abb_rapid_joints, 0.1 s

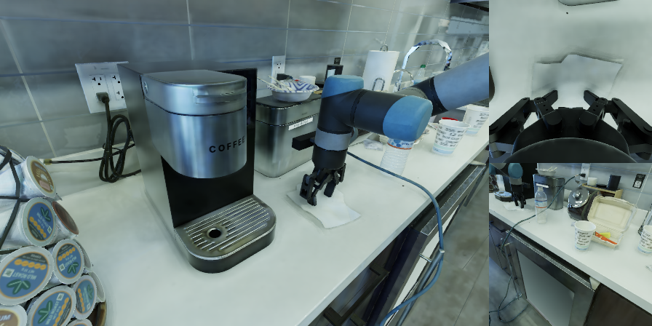R joints -176 -56 92 -126 -90 3, 642 175 8, 0 0 -100, 0 -100 0, 60. Camera 362 633 378, 71 -53 -47, -59 -80 1
MoveAbsJ [-176.4,-56.4,92.5,-126.0,-89.9,3.4], vmax, fine, tool0;
g_MoveTo 60.1;

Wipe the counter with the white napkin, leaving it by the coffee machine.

MoveAbsJ [-178.8,-57.4,94.0,-126.5,-89.9,1.2], vmax, fine, tool0;
g_MoveTo 60.0;
